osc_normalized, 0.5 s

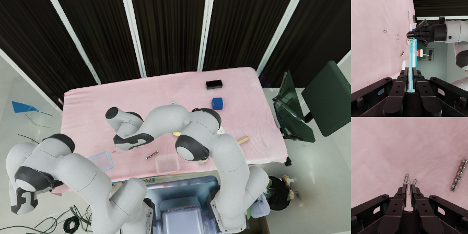R 394 248 70, -4 -11 -99, -71 -70 10, 7. L 235 513 114, 30 -94 -16, 5 -15 99, 7. Camera -114 18 1243, 48 -3 -88, -11 -99 -2

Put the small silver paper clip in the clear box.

[-0.224, -0.292, 0.062, -0.103, 0.033, -0.253, 1.00, 0.000, 0.000, 0.000, 0.000, 0.000, 0.000, 1.00]
